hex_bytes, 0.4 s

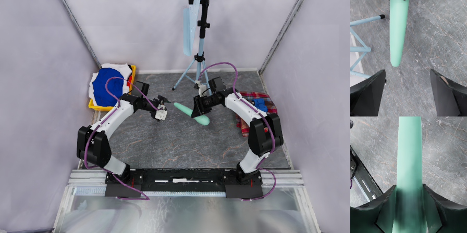R 74 808 474, -73 67 11, 60 57 56, 39. L -71 770 486, 83 56 6, -34 58 -74, 68. Camera 957, -3 87 50, 100 4 0

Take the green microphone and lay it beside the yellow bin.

7E17D68D48A47AB786FFF7FF80C7FD7F68057F6316
